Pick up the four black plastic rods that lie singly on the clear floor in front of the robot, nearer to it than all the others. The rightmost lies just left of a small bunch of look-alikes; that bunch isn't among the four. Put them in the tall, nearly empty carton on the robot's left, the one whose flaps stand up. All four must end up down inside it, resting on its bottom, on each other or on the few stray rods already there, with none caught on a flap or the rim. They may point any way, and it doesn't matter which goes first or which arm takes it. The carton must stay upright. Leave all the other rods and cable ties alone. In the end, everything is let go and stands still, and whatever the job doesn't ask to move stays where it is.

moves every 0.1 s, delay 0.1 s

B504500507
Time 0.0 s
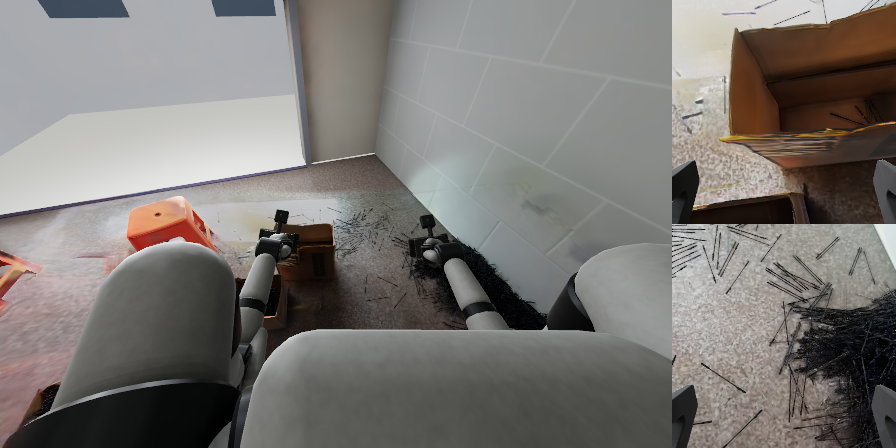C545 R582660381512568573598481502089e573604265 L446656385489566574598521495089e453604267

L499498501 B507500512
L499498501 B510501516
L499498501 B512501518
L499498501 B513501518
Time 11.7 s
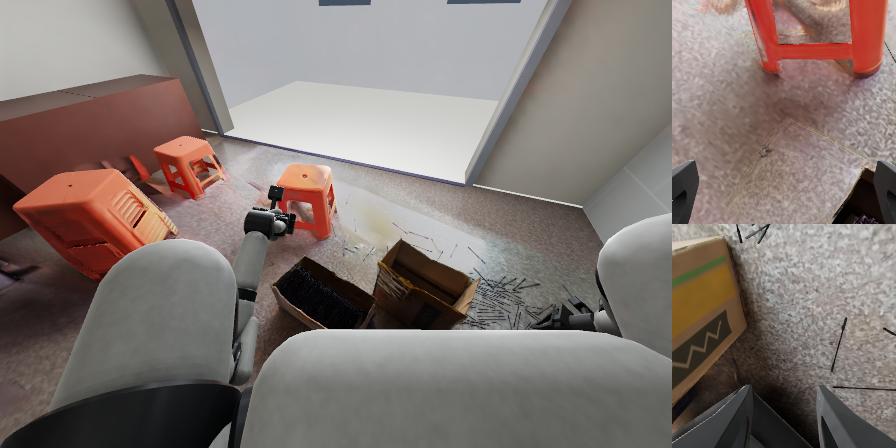C545 R648670307467592520561537430032e605573276 L445629387489566574598521496089e448600270

R509519477501506503500 L500496500
R509522473501505503500 L500498500
R508523474502506504500 L501498499
R510520478501505503500 L500495501
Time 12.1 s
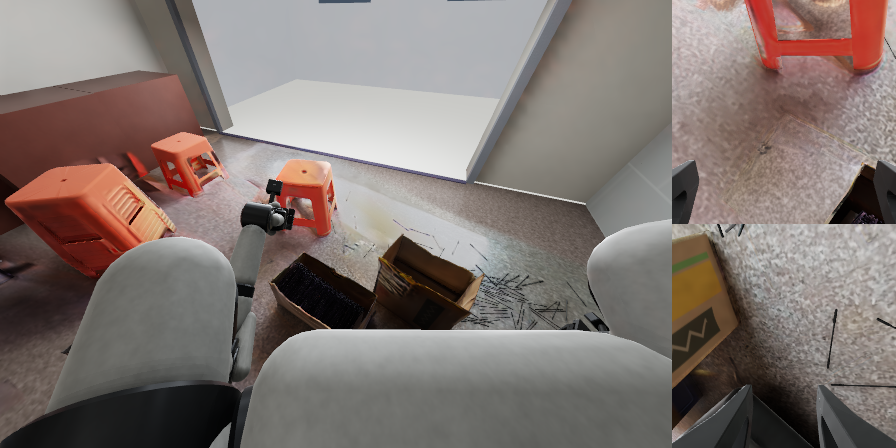C545 R652672291463590525553542426032e609576265 L447624382489567574598521496089e449601266

R509522477502505503500
R508524475503506503500 L501501498
R507521477501505502500 L501498499
R507523475501505502500 L500495500
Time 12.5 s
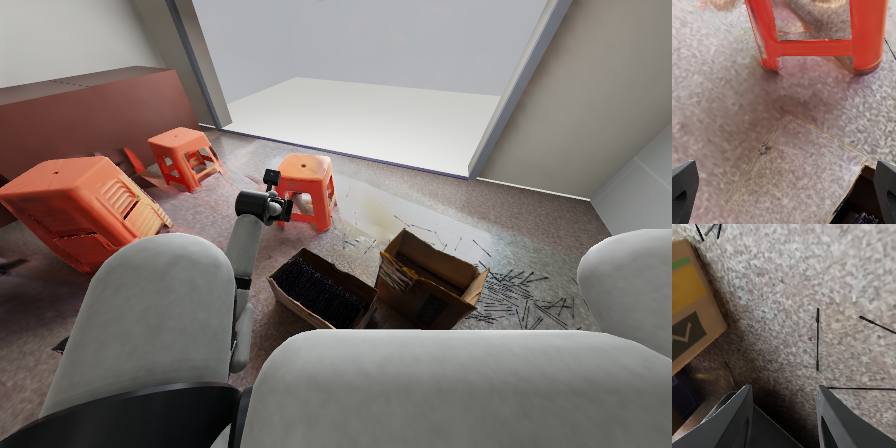C546 R657674284461588529547545424032e613579262 L448619382489566574598521497089e450602268

R508523476504506503500 L500496500
R509519480503504501500e504526482 L500497500
R506524475501504501500e503528483
R507524476503504502500 L501498498
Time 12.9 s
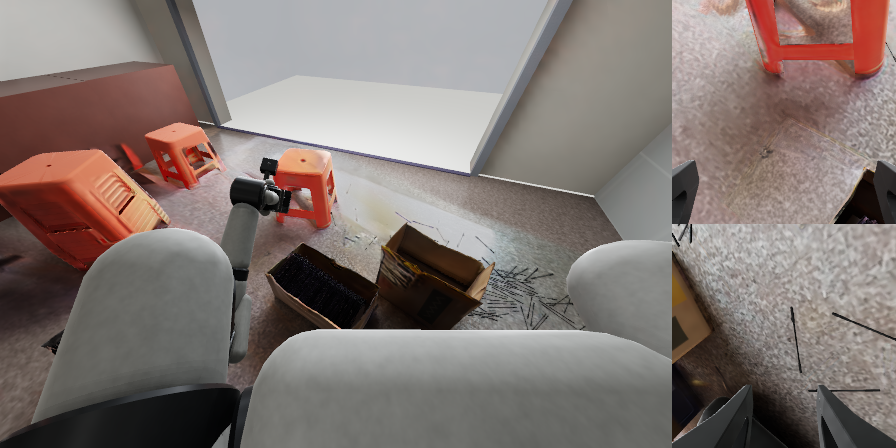C544 R660668278462586535539549422032e614575260 L449606387489566574598521496089e449595276

R505519483502503502500 L500495500
R506520481502503501500 L500498501
R507518485503504501500
R507517484503504500500 L500497499
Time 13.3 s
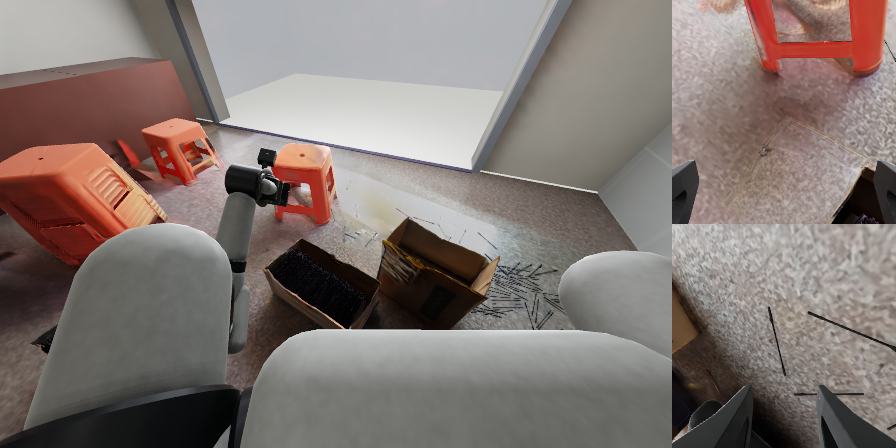C545 R659669270462583540535553422032e612577254 L446601385489566574598521495089e446594277

R503514485 L500495500
R502511489501502501500 L500497499
R504509491 L500495499
R505509492502501500500 L500496501
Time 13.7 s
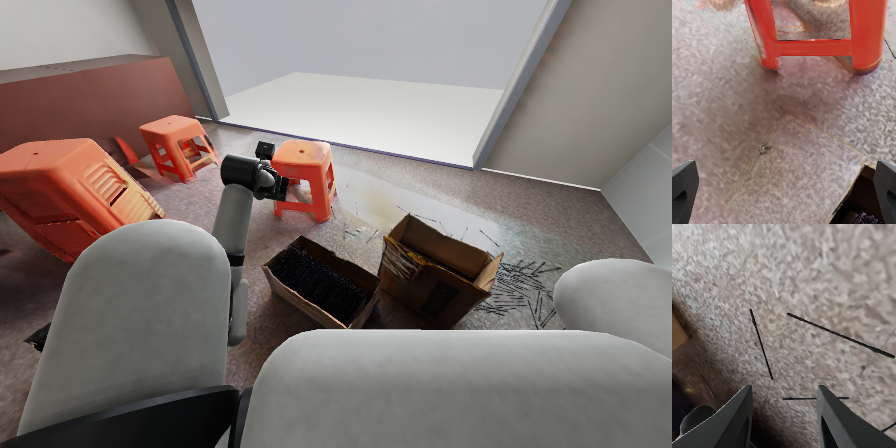C545 R662669264463582543531555422032e614579250 L449596386490566574598521495089e448593280

R502509492 L501502499
R501508492501502501500
R504506495
R504506495 L500496501
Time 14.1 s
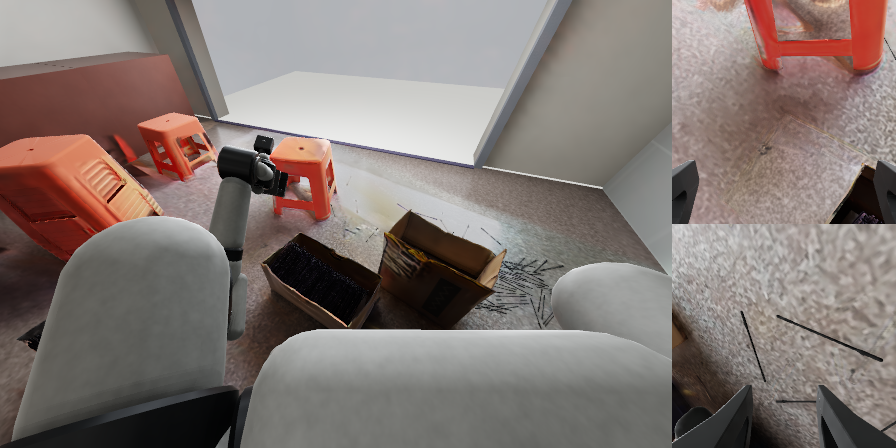C545 R656671259463582544530556423032e608581246 L443595383490567574598521495089e441594279

R502506493501502500500e501505493
R502504495
R501502498
hold
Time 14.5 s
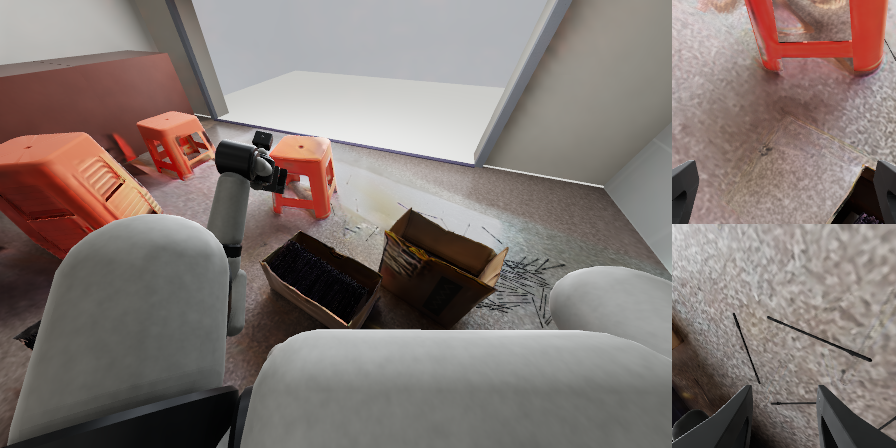C545 R664667260463581545529556422032e616577248 L449589385489566574598521496089e448589282

hold
hold
hold
hold
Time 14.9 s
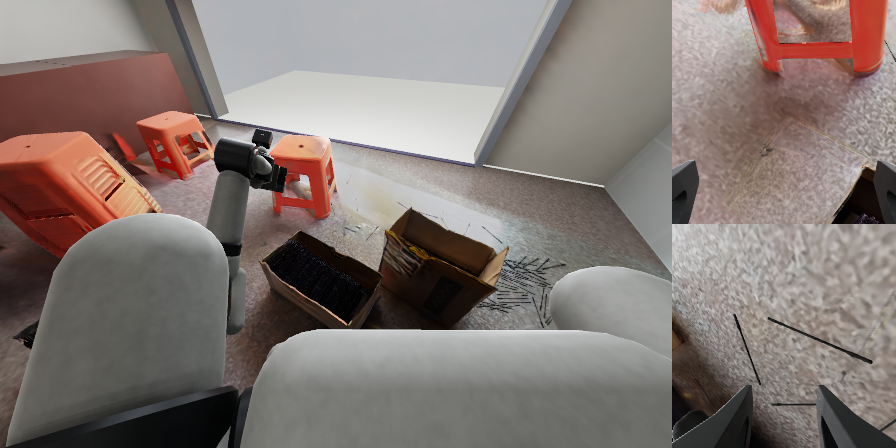C544 R662666263463581545529557423032e613576250 L446587386489566574598521496089e445588283

hold
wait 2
R502501500499498499500e500501500
R508501501497492495500e502498500
R516501503493483490500e504495501
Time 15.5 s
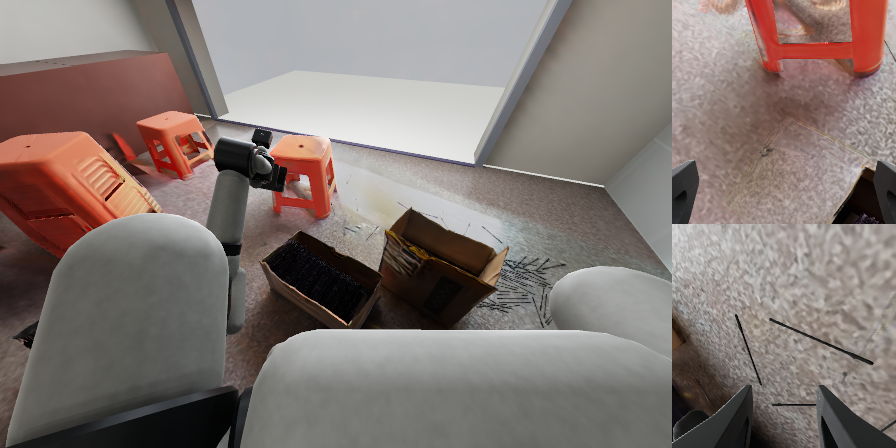C544 R662665263463581545531556424032e614576250 L446587386489566574598521496089e445588283

R523501506490475486500e506491502
R527500511489470483500e508488504
R529500516489465481500e508486503
R527502524490461480500e509484503
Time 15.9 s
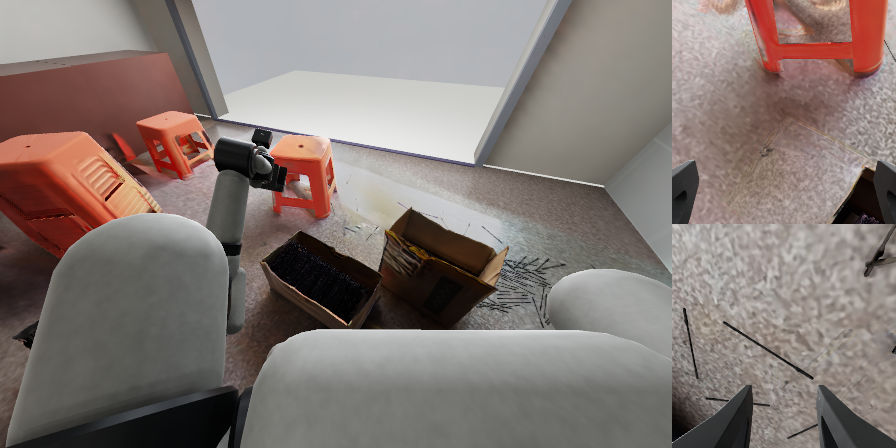C544 R671666266468593520567537436032e616572250 L446587386489566574598521496089e445588283

R519506525491461481500e508483503
R508510527494461483500e508481501
R497514524496463485500e508479501
R484519514497466489500e507479501
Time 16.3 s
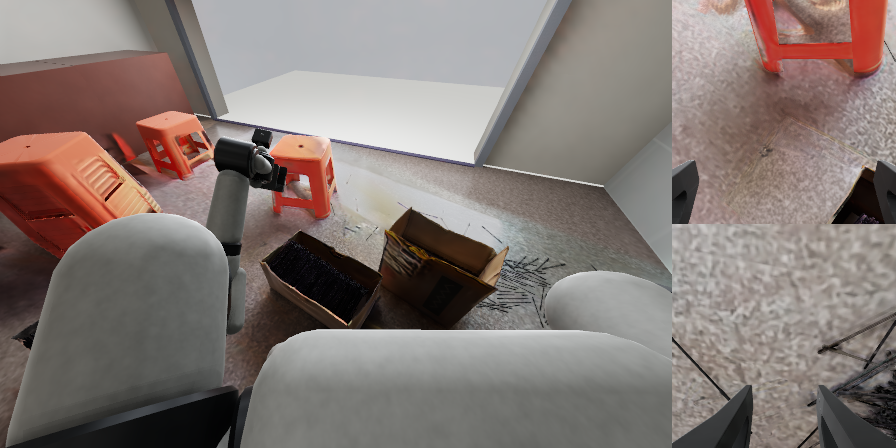C544 R676669278489599498598510482032e619565251 L446587386489566574598521496089e445588283

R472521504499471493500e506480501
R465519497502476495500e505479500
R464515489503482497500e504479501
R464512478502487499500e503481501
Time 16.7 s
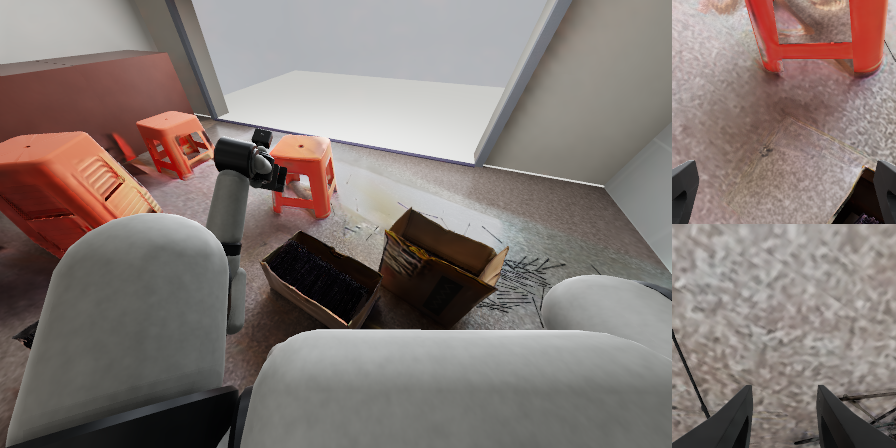C544 R663677279499600496598502521032e621556251 L446587386489566574598521496089e445588283

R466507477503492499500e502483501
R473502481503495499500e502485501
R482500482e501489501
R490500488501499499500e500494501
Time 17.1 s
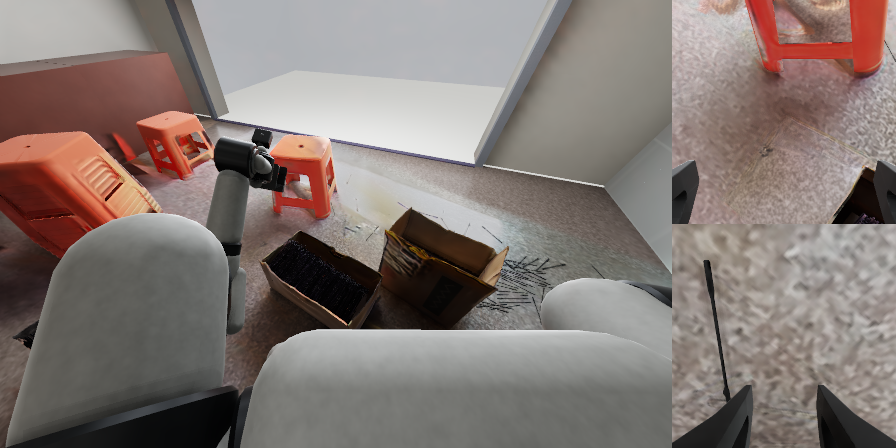C544 R649680271499600499595501532032e622550251 L446587386489566574598521496089e445588283

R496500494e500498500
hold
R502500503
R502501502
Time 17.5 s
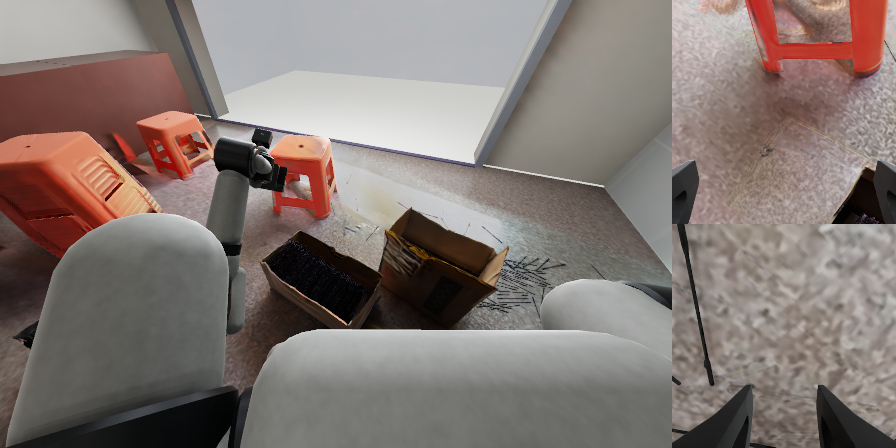C544 R647680267499600498594502533032e622549251 L446587386489566574598521496089e445588283

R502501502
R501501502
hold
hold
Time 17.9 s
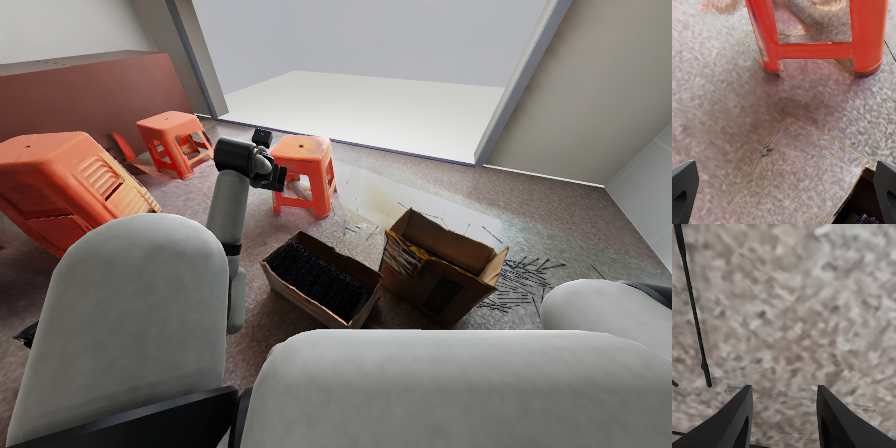C544 R647680267499600499594501533032e622549251 L446587386489566574598521496089e445588283

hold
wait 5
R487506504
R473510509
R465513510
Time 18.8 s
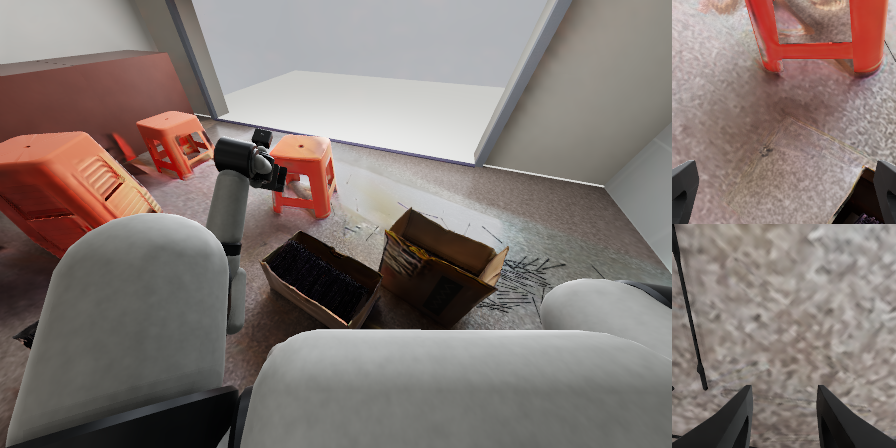C544 R645680268501600499595499533032e622548252 L446587386489566574598521496089e445588283

R465493504
R469471498499499501500
R485479498
R503497502
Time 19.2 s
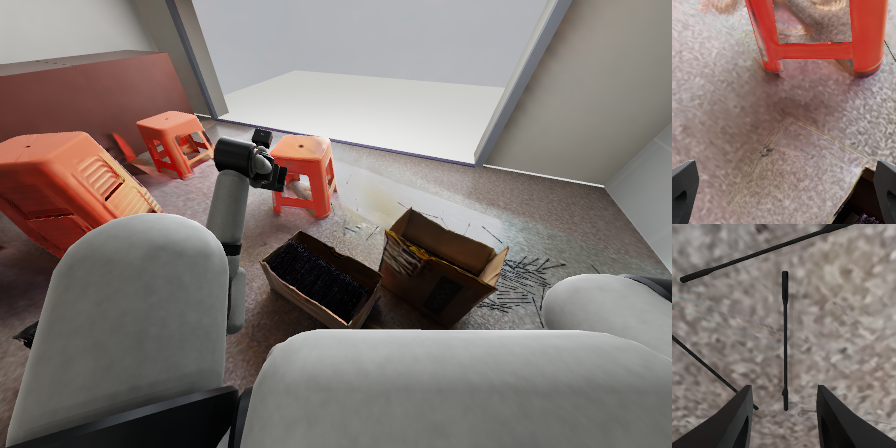C544 R630676270498600499594503533032e622545252 L446587386489566574598521496089e445588283

R503508499
R497511496
R498511497
R501510498
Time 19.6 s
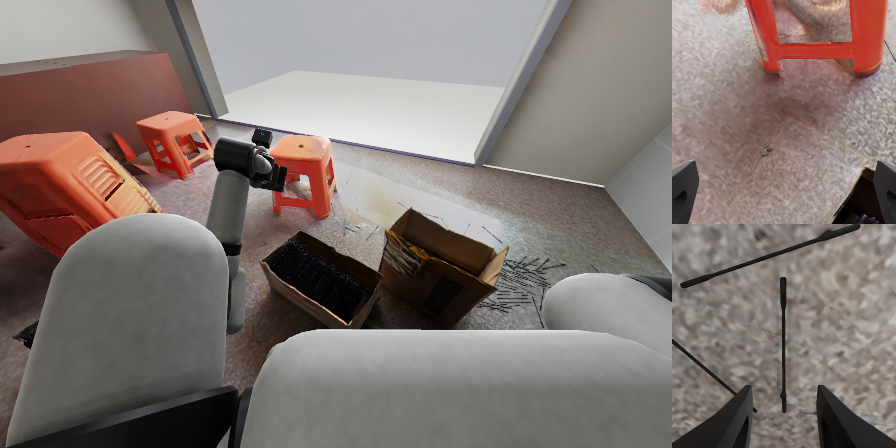C544 R631677271498600500594502533032e622545253 L446587386489566574598521496089e445588283

R500508498
R499505496
R500503497
R501502498
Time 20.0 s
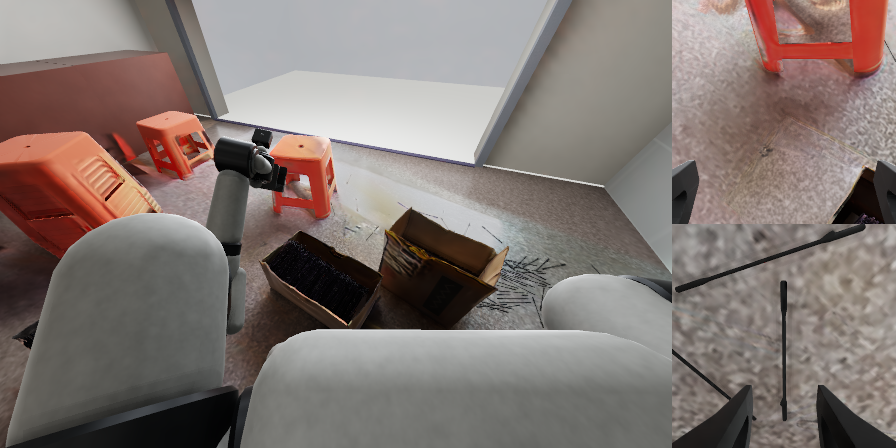C544 R630679271498600500594502533032e622547252 L446587386489566574598521496089e445588283

R501502498
R501502498
R501502498
R501502498
hold
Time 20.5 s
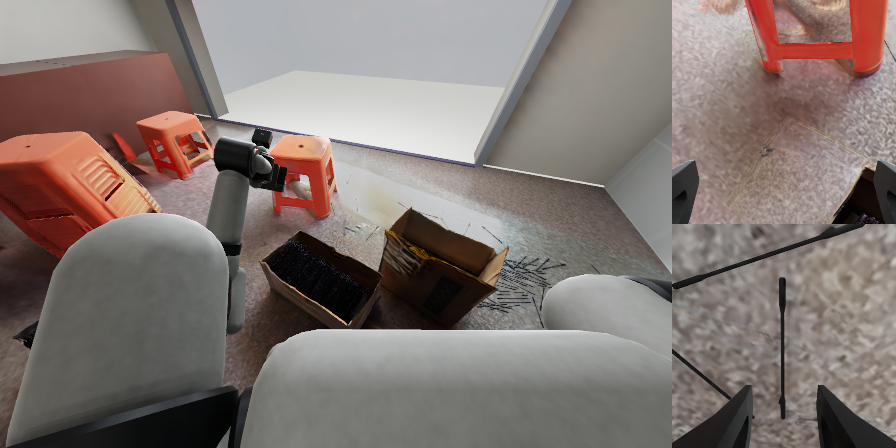C544 R631679270499600499594501533032e622547252 L446587386489566574598521496089e445588283

hold
hold
R501515496501500500495
R501529490501500500495
R497524488500500501494
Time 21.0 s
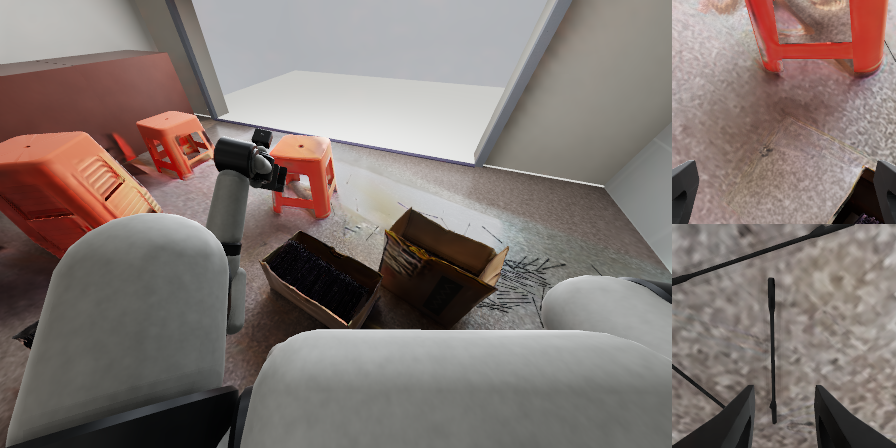C544 R633683270501600500594499534029e622550251 L446587386489566574598521496089e445588283

R491518493
R496515502
R500512504
R498509499
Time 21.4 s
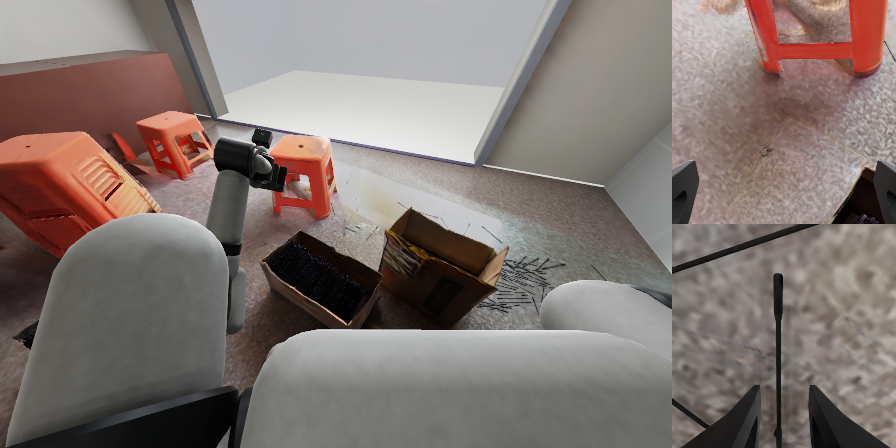C544 R632690268500600501594500534024e621557248 L446587386489566574598521496089e445588283

R497507496499500501495
R498505499499500501495
R499503501500500501494
R499503500500500501494
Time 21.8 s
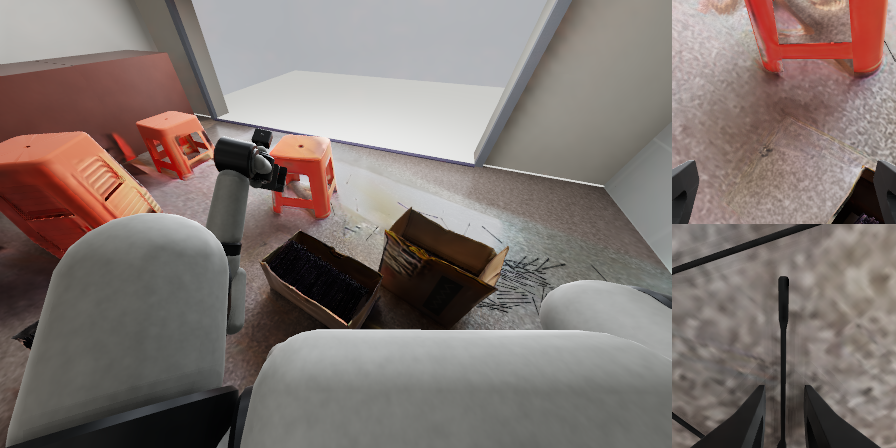C544 R631692268499600500594501534018e620560247 L446587386489566574598521496089e445588283

R499502500500500500494
R498502500500500500495
R498501500500500501495
R498501501500500501495
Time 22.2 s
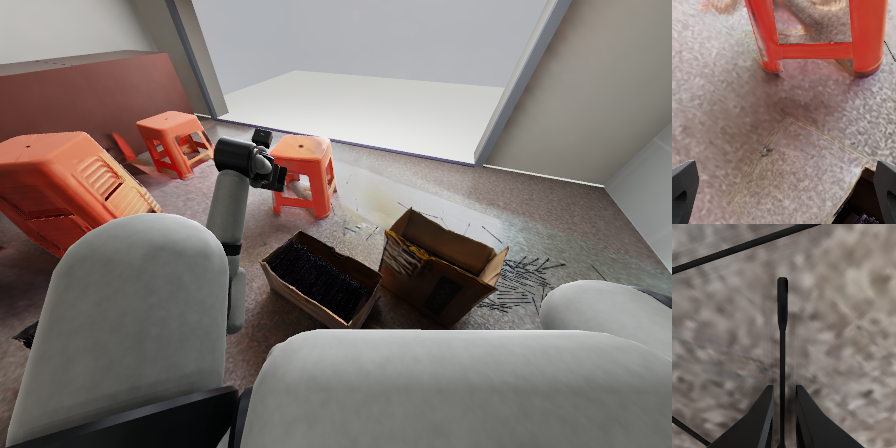C544 R631692268499600500594501534009e620560247 L446587386489566574598521496089e445588283

R499501500500500500495
hold
hold
hold
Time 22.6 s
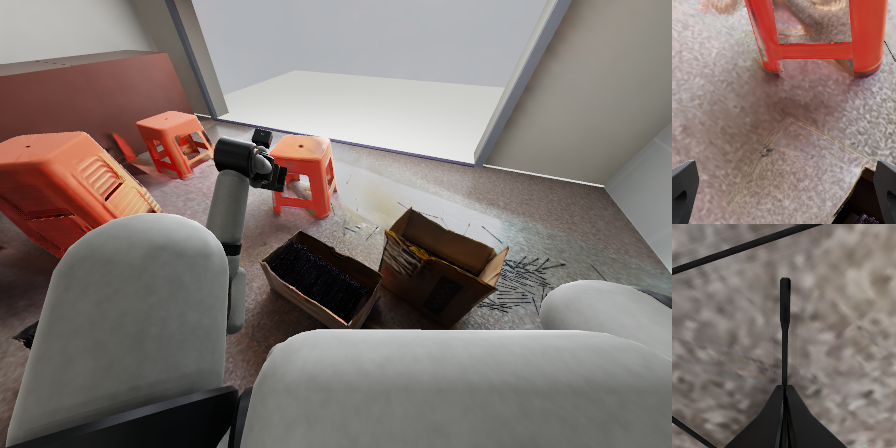C544 R631692268499600500594501534002e620560247 L446587386489566574598521496089e445588283

hold
R500496500500500500507
R500492500
R502478507
R504468510499501499500
R508467521499502498500
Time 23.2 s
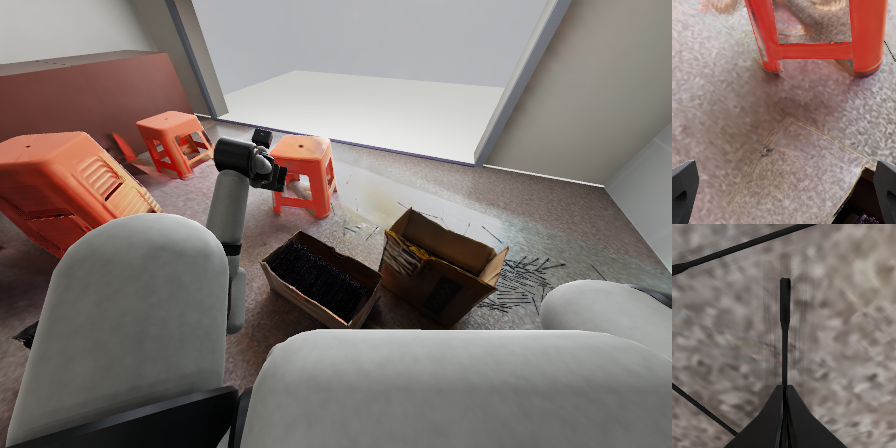C544 R630687267498600498594503533002e621555249 L446587386489566574598521496089e445588283

R510472525
R505485515
R501495505
hold
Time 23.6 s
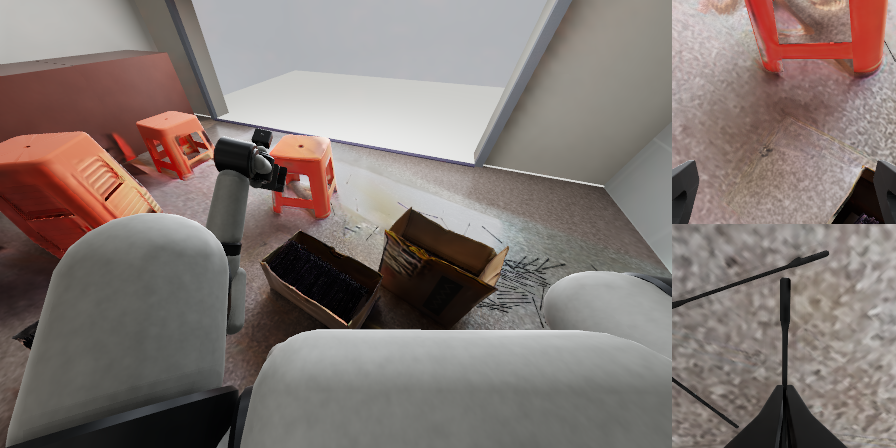C544 R633678276500600499595500532002e622547252 L446587386489566574598521496089e445588283

R499500498
R499500498
R499500498
R499501498
R499501498
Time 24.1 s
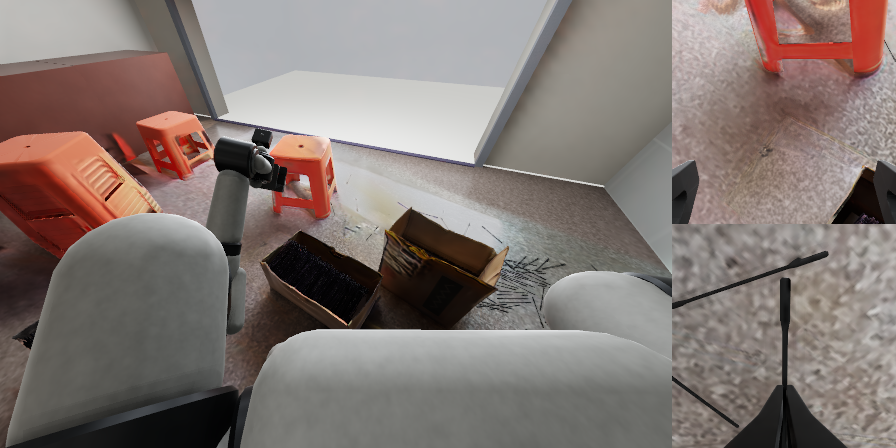C544 R633678276500600499595500532002e622547252 L446587386489566574598521496089e445588283

hold
hold
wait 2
R502493511499501500500
R504485522499502500500
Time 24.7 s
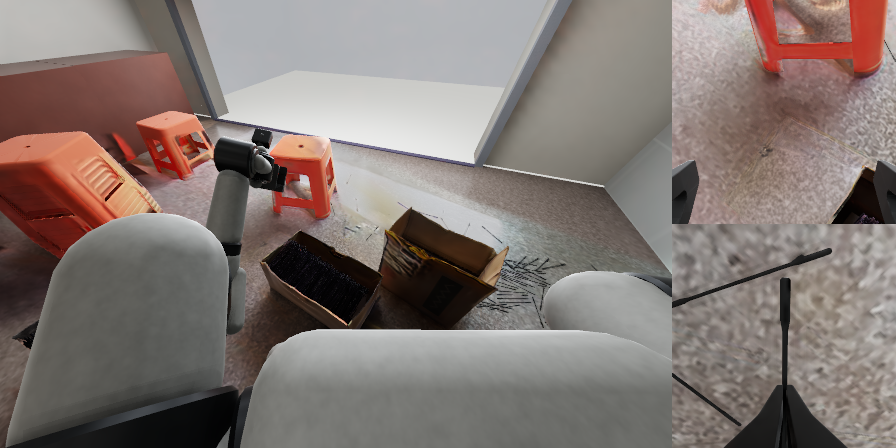C544 R633678275500600497595501531002e622546253 L446587386489566574598521496089e445588283

R504473538503503502500
R506465551507503502500
R505459548509502503500
R502456542511502505500
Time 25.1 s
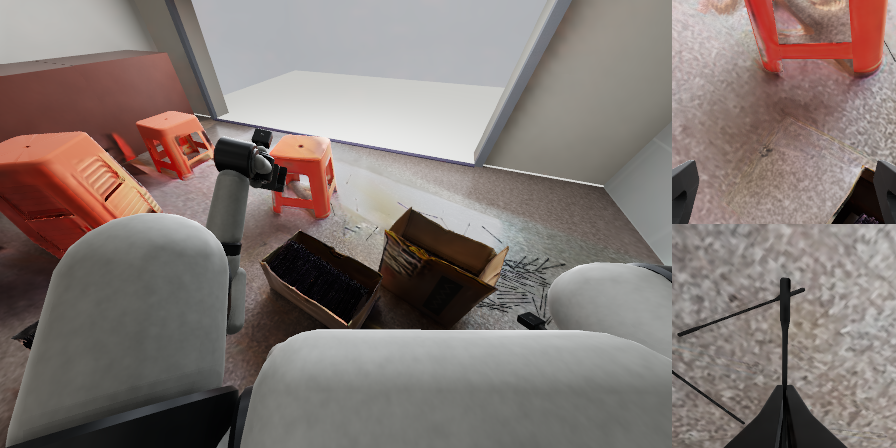C544 R633668287497600500596503527002e622539255 L446587386489566574598521496089e445588283

R500453536513501505500
R499452530513501505500
R494451529513500505500
R493450530513499504500
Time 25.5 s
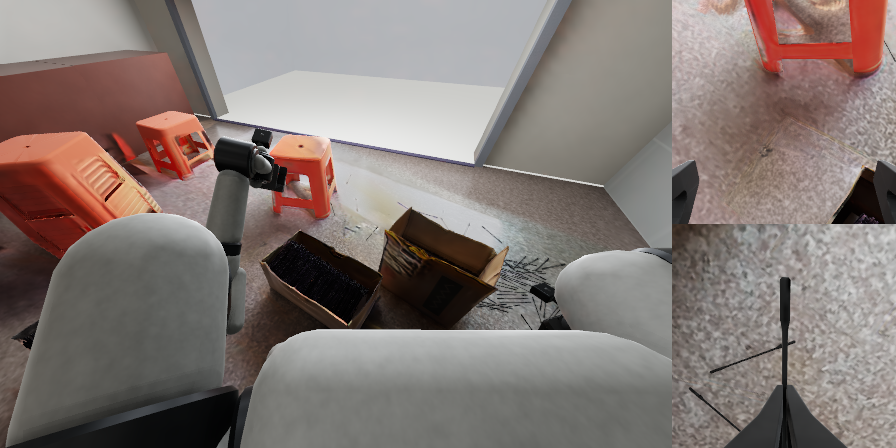C544 R632650300489598517596507525002e620524257 L446587386489566574598521496089e445588283

R489450529512498504500
R488451528511497504500
R484452528510496504500
R482453528509495503500
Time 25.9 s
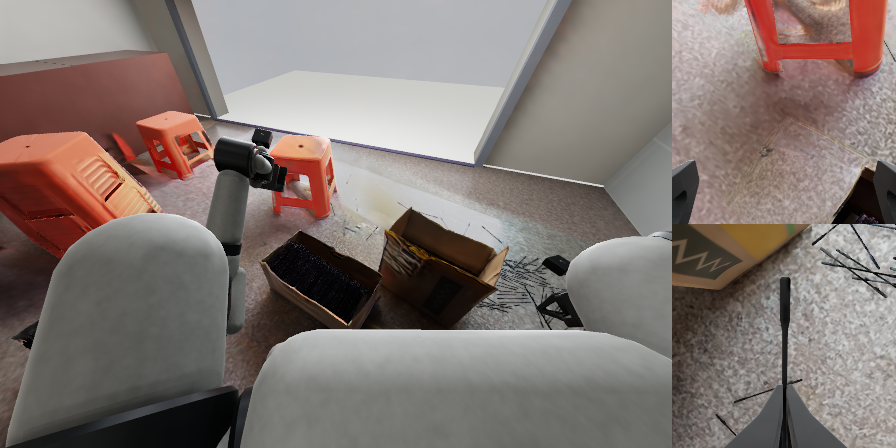C544 R626631310482593531595509529002e616509255 L446587386489566574598521496089e445588283

R478455529507494502500
R476456529506493502500
R473458529504491501500
R473459530503490499500
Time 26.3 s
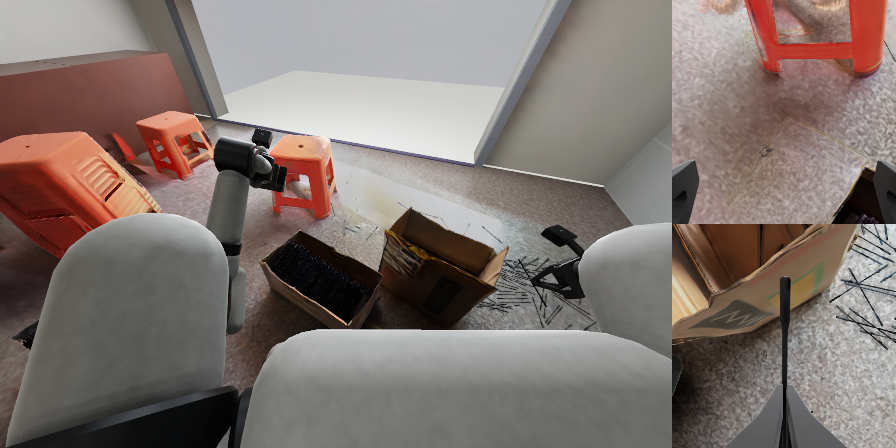C544 R617614320475590536592510538002e611500252 L446587386489566574598521496089e445588283

R473465526502491499500
R475471523501492499500
R481480516500494499500
R485486513501495499500
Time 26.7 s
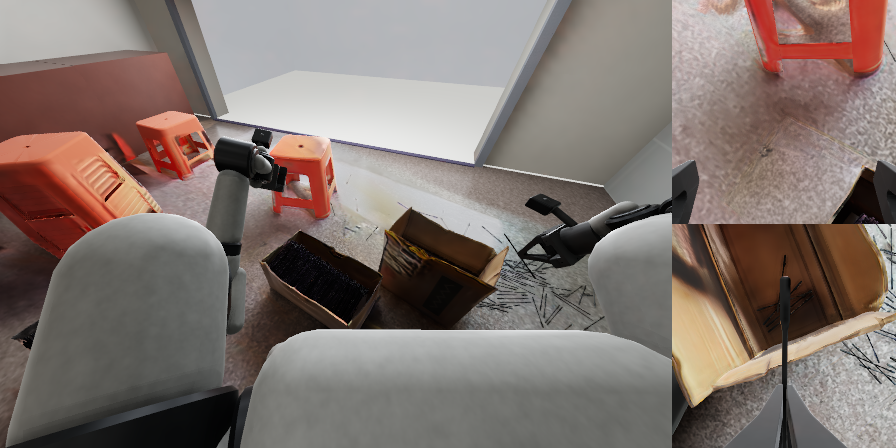C544 R607601329473590534587508548002e609495251 L446587386489566574598521496089e445588283

R492494506500497500500
R496497504
R498499503
R498498504
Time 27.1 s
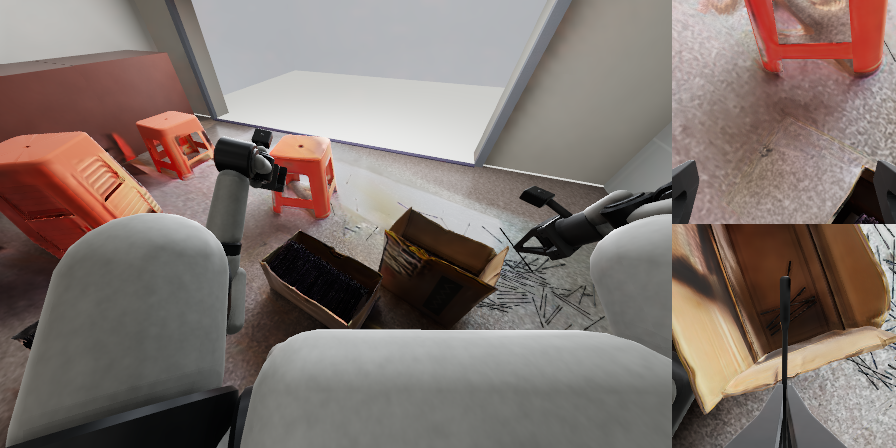C544 R605599330473590533586508550002e609495250 L446587386489566574598521496089e445588283

R498498504
R498498504
R499499503
R500500502
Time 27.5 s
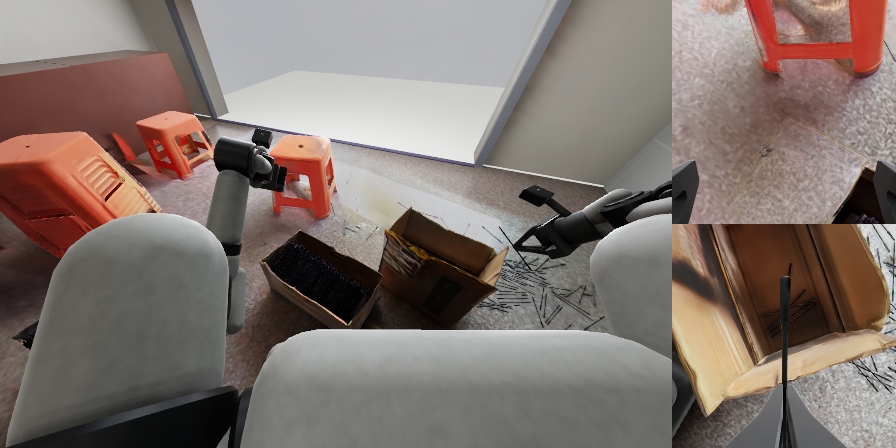C544 R604599331472590533586508551002e609495251 L446587386489566574598521496089e445588283

hold
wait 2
R491505509501500500500
R483509517
R478516520501499500500
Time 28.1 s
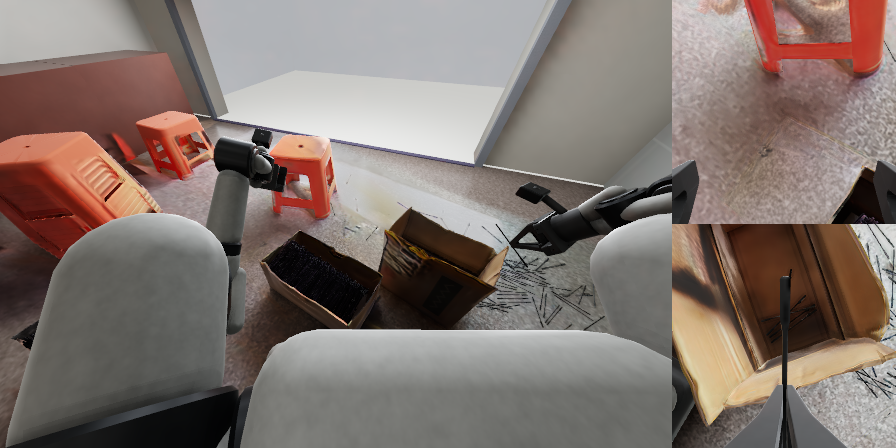C544 R602598334472590534586507551002e611497252 L446587386489566574598521496089e445588283

R475524517
R474525518
R483517510498500501500
R486521508497500500500
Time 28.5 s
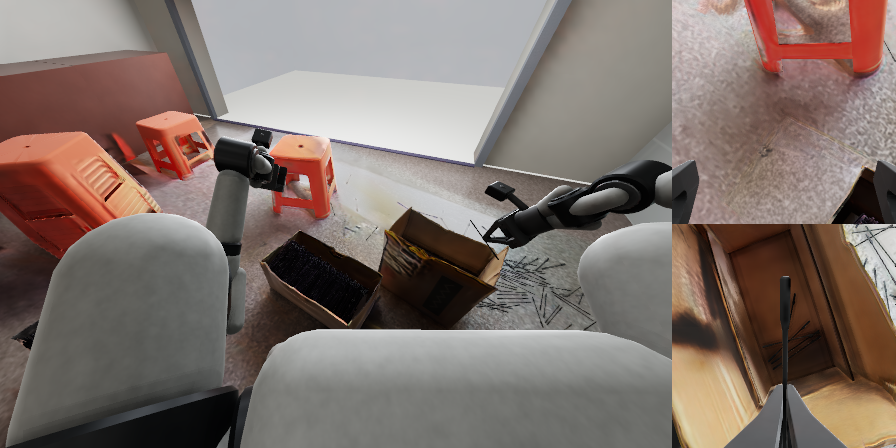C544 R593604342471590534585507553002e617512257 L446587386489566574598521496089e445588283

R486527512495499498500
R481533516495499499500
R487528506496500501500
R486528505496500502500e495552509
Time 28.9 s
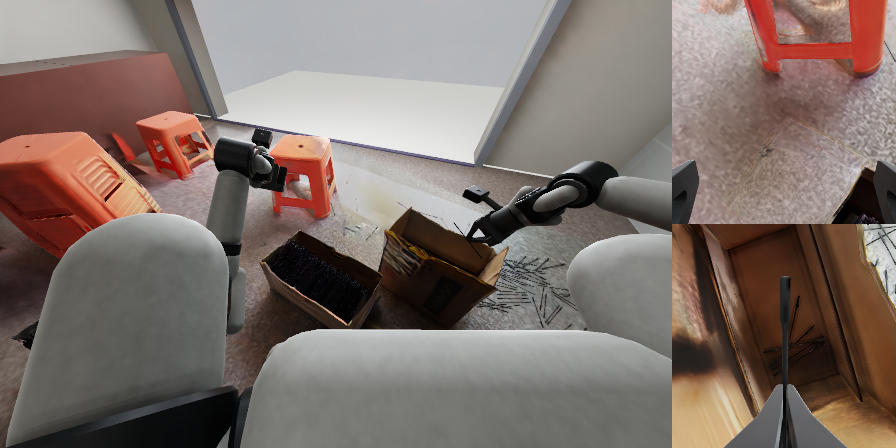C544 R588612347474592528584507554002e622536261 L446587386489566574598521496089e445588283

R490530507494498499500e489544516
R485533512493497499500
R487519508496497501500
R492519506496497500500
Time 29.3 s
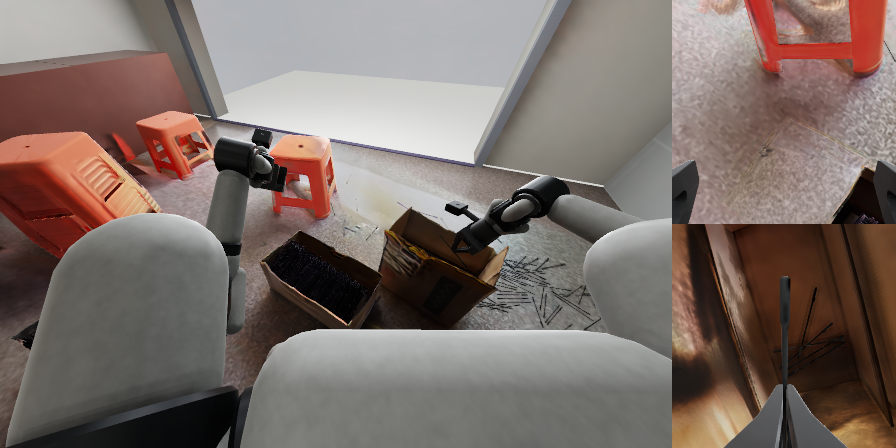C544 R583625349474595519582512555002e618553266 L446587386489566574598521496089e445588283

R499527504494495498500
R495538501491494498500
R494525500494496500500
R497521502497496500500
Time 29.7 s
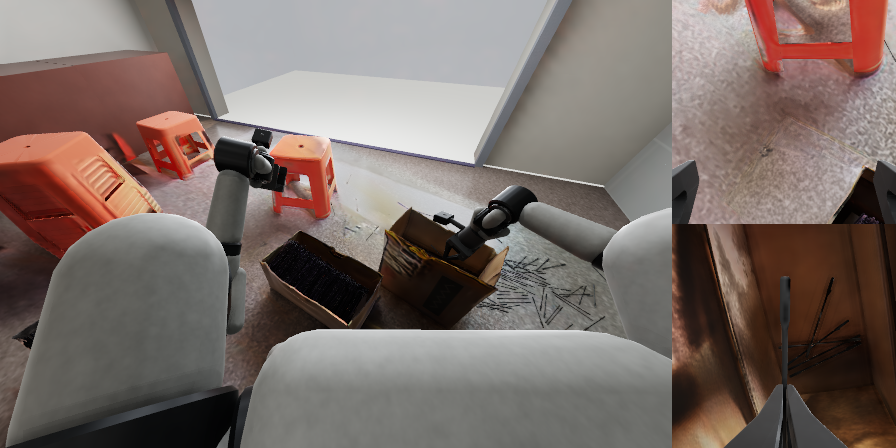C544 R582636349475596507579516559002e614558272 L446587386489566574598521496089e445588283

R501527501496493499500
R502539494492492499500
R498527493494495500500
R499523497497495500500
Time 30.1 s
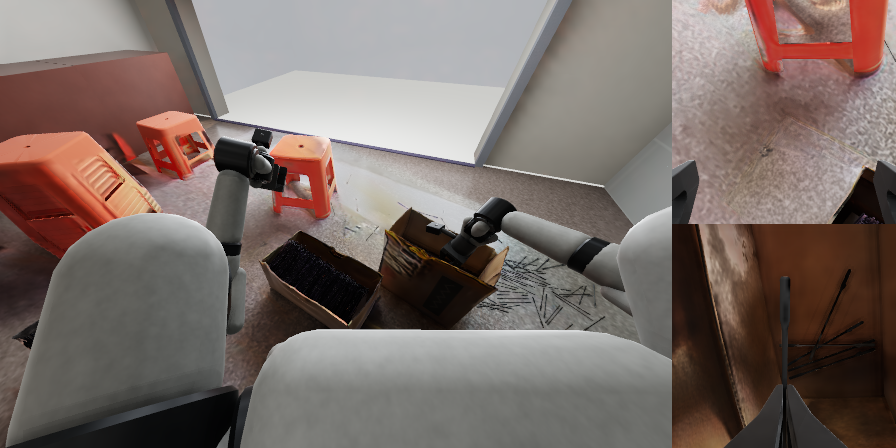C544 R582647347475597497574521564002e610560277 L446587386489566574598521496089e445588283

R502528498497493500500
R504539492494492499500
R500529490495495500500
R498525495497496500500
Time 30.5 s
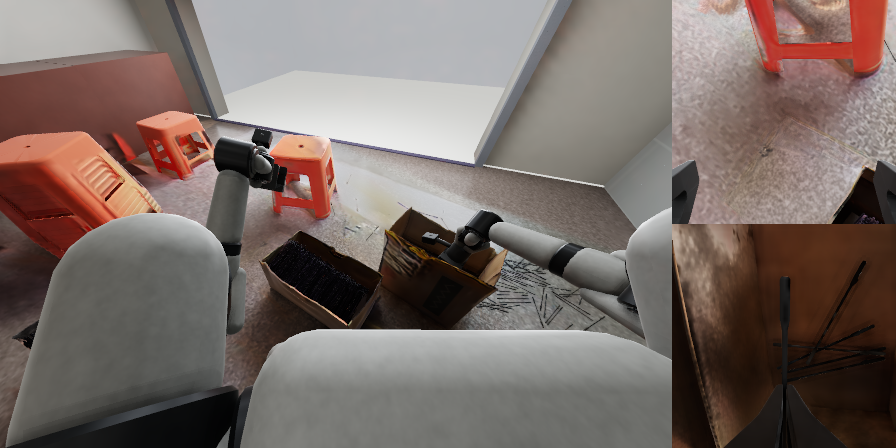C544 R583658346475596490569525569002e606564280 L446587386489566574598521496089e445588283

R501531497498496500500
R503539494497496500500
R499528491497497500500
R497528493498497500500
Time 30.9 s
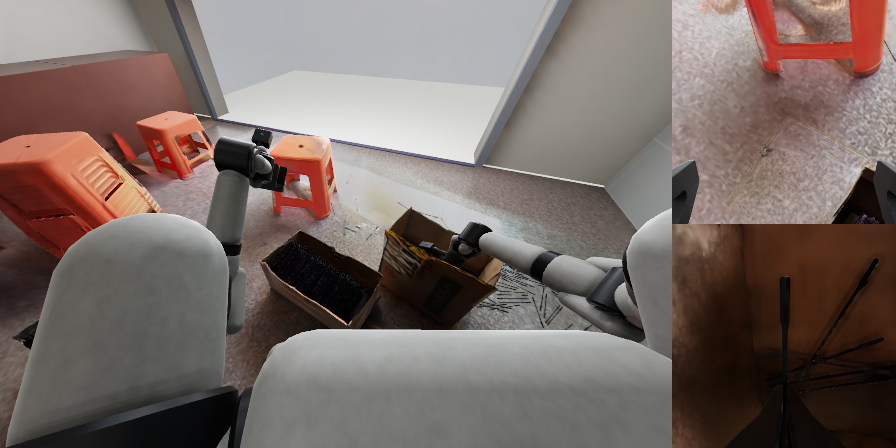C544 R584668346476596487565527571002e601569283 L446587386489566574598521496089e445588283

R499534496499497500500
R500525496
R498519494
R500517498
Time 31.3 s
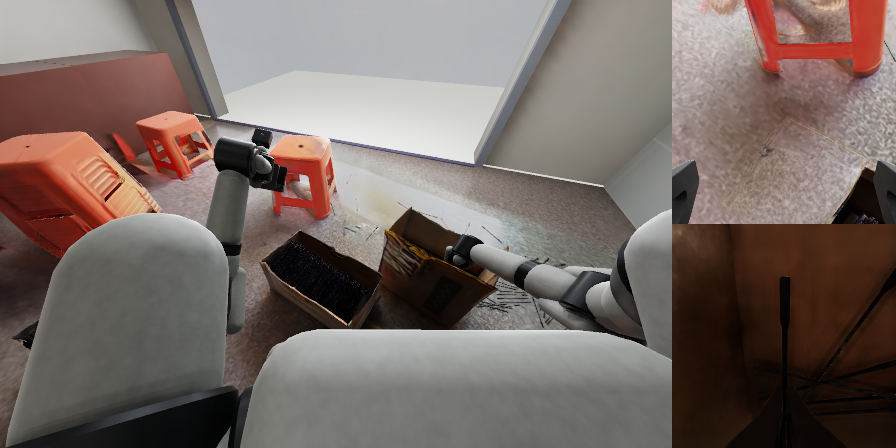C544 R583678344476596484563528572002e596574284 L446587386489566574598521496089e445588283

R501515500
R500511497
R499507497499499500515
R501505498500499500515
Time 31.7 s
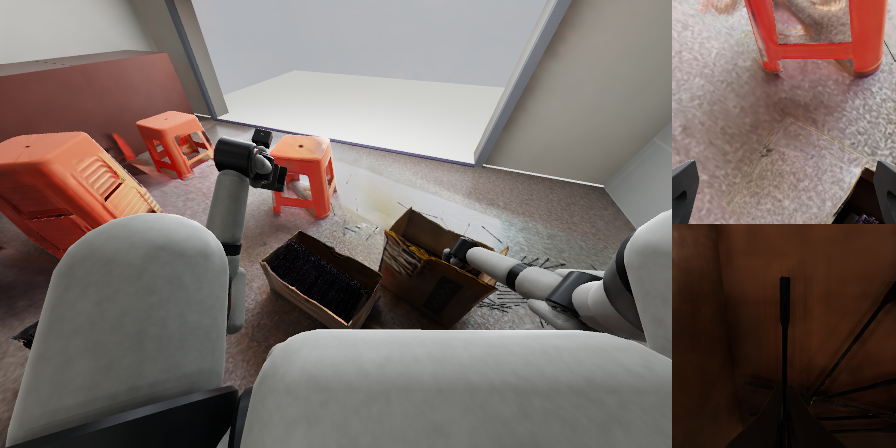C544 R583682344476596484563528572004e593576285 L446587386489566574598521496089e445588283

R502503498500500500509
R502502499
R503503498
R503503498
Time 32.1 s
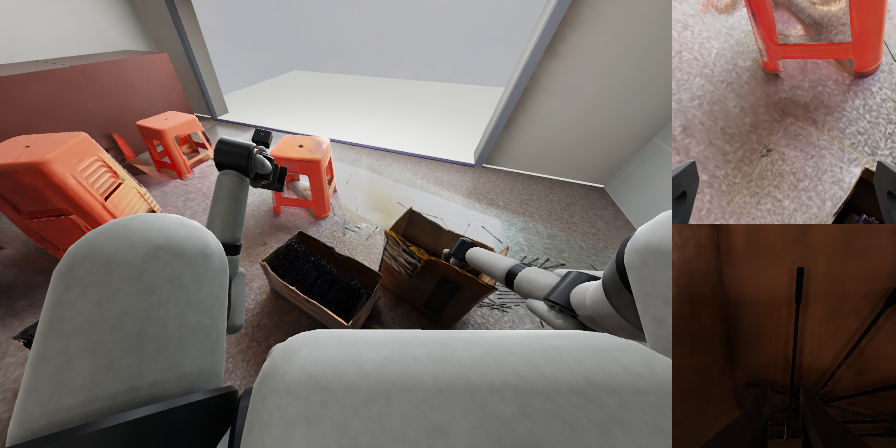C544 R583682344475596484563528573015e593576285 L446587386489566574598521496089e445588283

R502497498
R502491498
R502476500
R502467500501499499500
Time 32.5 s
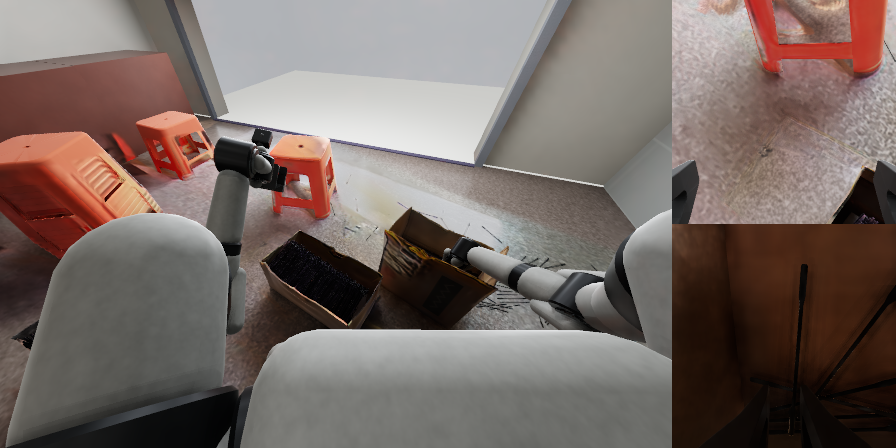C544 R582680344475595484563529572015e595574284 L446587386489566574598521496089e445588283

R505452505503498499500
R508443506504498498500
R508440506505498498500
R508440506506498498500
